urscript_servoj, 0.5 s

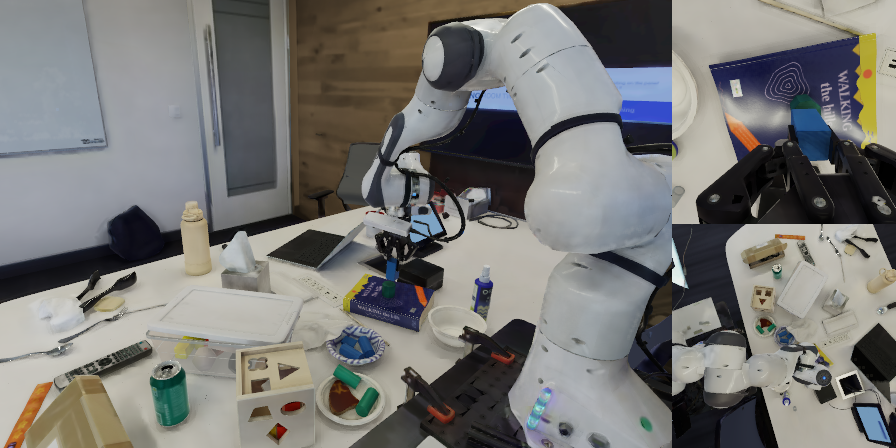R joints -18 42 -9 -110 12 152 43, 554 -284 150, 2 1 -100, 98 19 2, 30. Camera -98 565 661, 69 -64 -34, -67 -74 2
servoj([-0.3197, 0.7307, -0.1537, -1.9120, 0.2126, 2.6581, 0.7464])
rq_move(168)

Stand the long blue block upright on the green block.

servoj([-0.2972, 0.8007, -0.1650, -1.8398, 0.2120, 2.6356, 0.7945])
rq_move(255)
